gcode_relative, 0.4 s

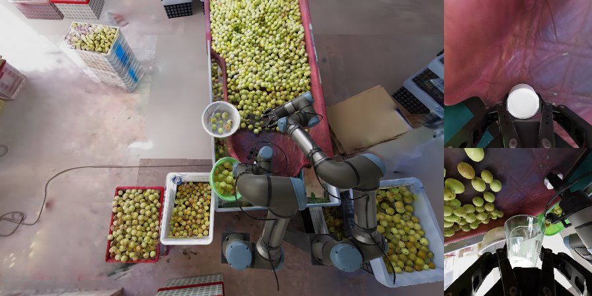R 724 95 234, -31 78 -54, -94 -17 29, 62. L 512 83 15, 2 -1 -100, 87 -50 2, 63. Camera 205 330 1432, 28 1 -96, 2 -100 0

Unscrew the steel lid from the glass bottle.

T1 G91 G1 X0.0 Y0.0 Z0.0 A0.0 B0.0 C0.0 S21.0
T2 G91 G1 X0.2 Y0.0 Z-4.8 A0.0 B0.0 C0.0 S22.5
